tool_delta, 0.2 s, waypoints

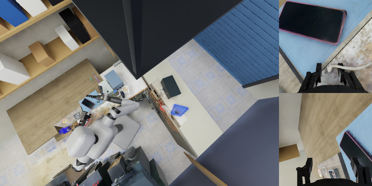R -588 1209 236, -88 47 12, 46 88 -6, 72. L -639 1323 52, -2 74 67, 96 20 -20, 31. Camera 1353, -1 97 23, 100 1 0

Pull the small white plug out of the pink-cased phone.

R500500500500500500501 L501499497500500500501
